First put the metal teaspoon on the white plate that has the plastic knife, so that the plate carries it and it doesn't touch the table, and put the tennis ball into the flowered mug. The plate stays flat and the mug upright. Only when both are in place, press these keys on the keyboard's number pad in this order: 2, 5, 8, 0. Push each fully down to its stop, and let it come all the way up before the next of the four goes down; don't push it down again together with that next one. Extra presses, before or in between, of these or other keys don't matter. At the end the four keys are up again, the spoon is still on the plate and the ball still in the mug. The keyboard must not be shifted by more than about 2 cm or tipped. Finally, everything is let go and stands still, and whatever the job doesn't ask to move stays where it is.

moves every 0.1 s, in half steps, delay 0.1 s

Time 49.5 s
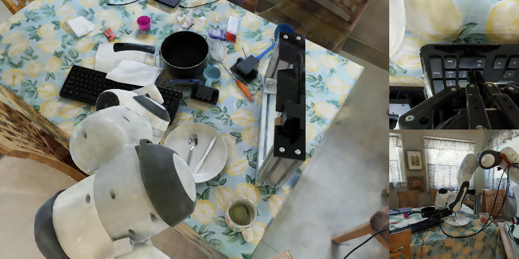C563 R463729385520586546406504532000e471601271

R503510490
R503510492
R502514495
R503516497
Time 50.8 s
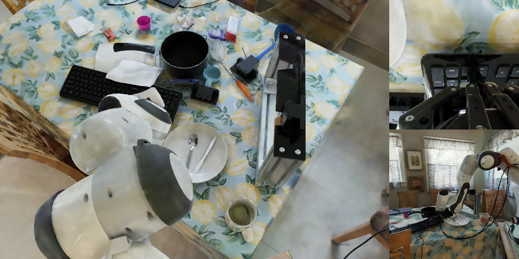C563 R463732383519586547405504532000e470602271

R504502499
R502502499
R501476497500500500540
R500450496500500500540
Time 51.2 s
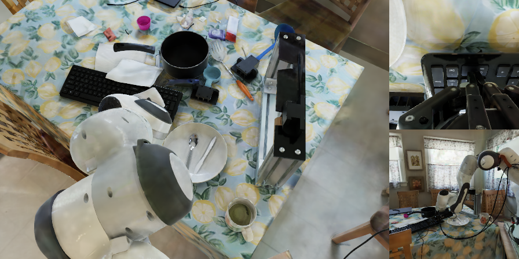C563 R463732384519586547405504532000e470602271

R499410486498500501540
R494374474498500501540
R491348456497500499540
R487336441495498498540
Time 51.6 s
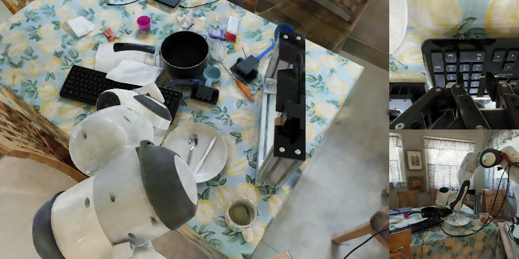C563 R463724385519585548406502533033e472598269

R490376442493496498540
R497420449492496497538
R504460460492496497529
R505484470492496497520
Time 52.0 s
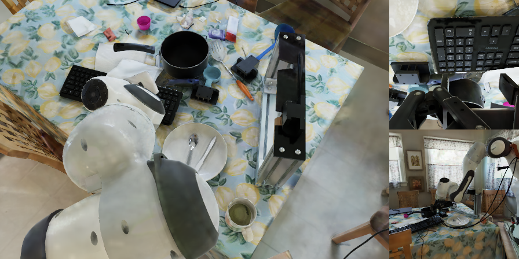C563 R461707381519585549406501534067e477587260

R502490478494496496512
R500488483494496496500
R499484487
R498484490
